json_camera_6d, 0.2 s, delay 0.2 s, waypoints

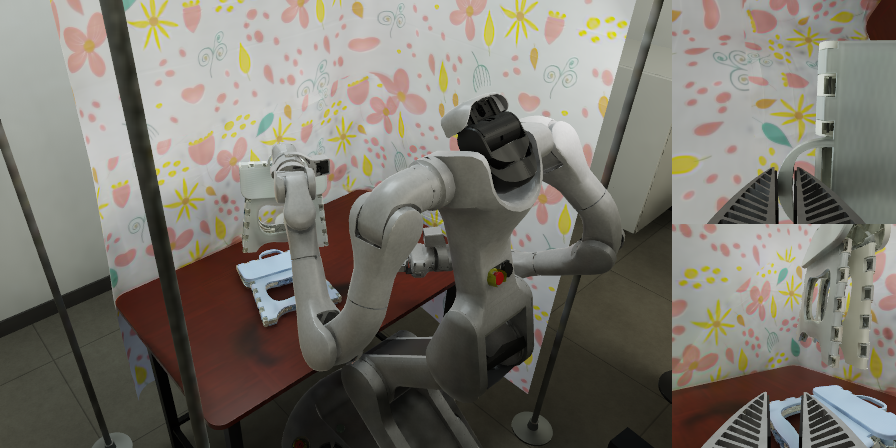R 90 100 1639, -100 3 0, -2 -57 82, 26. L -140 -188 1553, -17 -32 93, 4 94 33, 14. Camera 1175, 0 -83 -56
{"right": {"position": [0.090, 0.100, 1.639], "rotation": [-0.029, -0.824, -0.566, -0.017, -0.566, 0.824], "gripper": 0.026}, "left": {"position": [-0.140, -0.188, 1.553], "rotation": [0.984, -0.097, 0.146, 0.044, 0.942, 0.334], "gripper": 0.014}}

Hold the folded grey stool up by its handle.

{"right": {"position": [0.068, 0.077, 1.666], "rotation": [0.041, -0.884, -0.466, -0.070, -0.467, 0.881], "gripper": 0.083}, "left": {"position": [-0.139, -0.188, 1.553], "rotation": [0.985, -0.092, 0.143, 0.039, 0.940, 0.339], "gripper": 0.000}}
